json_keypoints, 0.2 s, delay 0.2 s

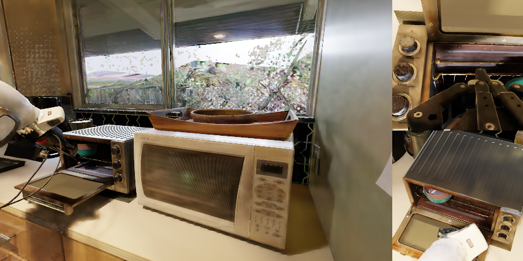R 426 131 206, 65 12 -75, -16 99 2, 0. Camera 35 -614 439, 86 47 -19, 48 -88 0
{"arm": {"points": [347.8, 116.2, 295.9, 427.9, 120.7, 206.1, 424.7, 140.5, 206.5]}}

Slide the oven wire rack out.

{"arm": {"points": [339.4, 131.4, 289.2, 429.2, 134.0, 209.0, 426.4, 154.0, 209.1]}}
